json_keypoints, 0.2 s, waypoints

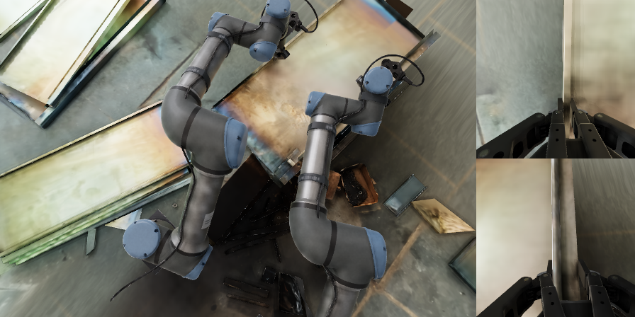R 905 57 332, 42 -2 -91, -4 -100 0, 38. L 800 431 285, 9 0 -100, -4 -100 0, 11. Camera 165 15 1511, 19 18 -97, 70 -72 0
{"right": {"points": [854.6, 58.4, 440.6, 906.0, 85.5, 331.7, 903.5, 27.6, 331.5]}, "left": {"points": [789.2, 431.3, 404.3, 799.0, 415.7, 284.8, 800.2, 446.2, 284.8]}}

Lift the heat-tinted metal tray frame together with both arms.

{"right": {"points": [855.1, 58.8, 443.9, 906.4, 67.2, 335.3, 905.5, 47.2, 335.1]}, "left": {"points": [789.3, 431.1, 404.5, 799.5, 420.7, 284.9, 800.3, 440.9, 285.0]}}
